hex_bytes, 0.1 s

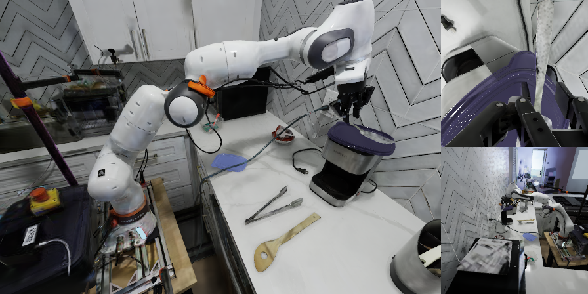R 452 280 575, 38 92 6, 90 -38 19, 34. Camera 573, -1 57 82, 100 2 0

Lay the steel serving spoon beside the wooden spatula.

8838007F27F98108049D8
